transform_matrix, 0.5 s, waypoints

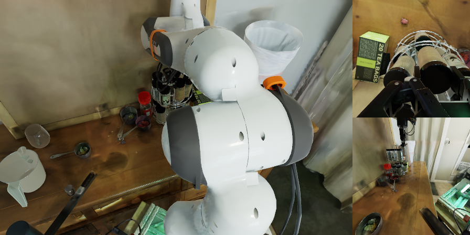R 435 318 256, 1 3 -100, -86 52 1, 44. Camera -186 25 898, 56 28 -78, 46 -89 2
matrix: -0.517 -0.856 0.009 0.435 -0.855 0.517 0.033 0.318 -0.033 0.010 -0.999 0.256; gripper: 0.044

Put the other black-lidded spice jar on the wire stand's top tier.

matrix: -0.516 -0.857 0.010 0.434 -0.856 0.516 0.031 0.317 -0.032 0.008 -0.999 0.247; gripper: 0.026
